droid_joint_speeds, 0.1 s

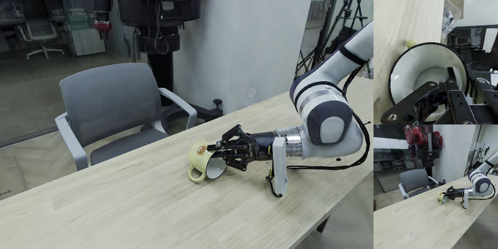R joints -46 64 31 -107 99 132 -78, 661 20 85, 71 67 -21, 21 9 97, 15. Camera 287 392 473, 69 -52 -50, -61 -79 -1

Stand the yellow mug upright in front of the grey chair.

[0.00, -0.02, 0.00, -0.01, 0.01, 0.03, -0.02, 1.00]
